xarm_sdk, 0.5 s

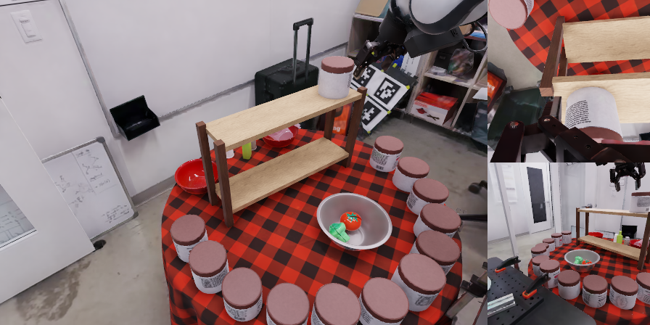R 621 -232 408, 37 -14 -92, 32 95 -1, 88. Camera 294 493 720, 59 -50 -63, -68 -73 -5
arm.set_servo_cartesian([621.3, -231.9, 407.8, -179.1, 23.5, 162.0])
arm.set_gripper_position(850)

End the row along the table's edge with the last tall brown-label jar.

arm.set_servo_cartesian([651.6, -239.1, 399.2, -180.3, 22.8, 159.9])
